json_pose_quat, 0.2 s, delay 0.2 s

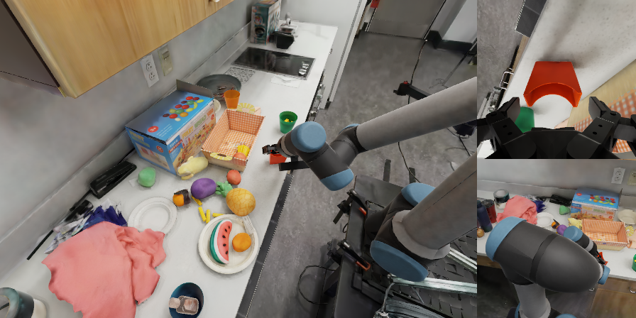R 425 -110 84, 30 -53 -80, 87 50 0, 85. Camera 342 486 685, 26 -62 -74, -92 -39 0
{"arm": {"position": [0.425, -0.110, 0.084], "rotation": [0.276, 0.473, 0.821, -0.162], "gripper": 0.085}}

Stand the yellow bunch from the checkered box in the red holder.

{"arm": {"position": [0.519, -0.127, 0.158], "rotation": [0.077, 0.473, 0.875, -0.059], "gripper": 0.060}}
